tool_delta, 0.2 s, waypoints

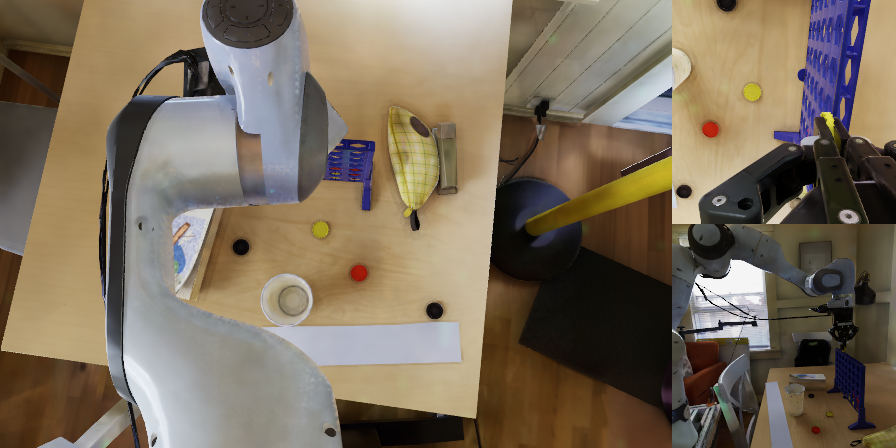R -72 685 227, -1 100 2, 0 -2 100, 6. Camera 968, 0 99 16, 100 0 0

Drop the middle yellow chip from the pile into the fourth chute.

R500516505502498507494
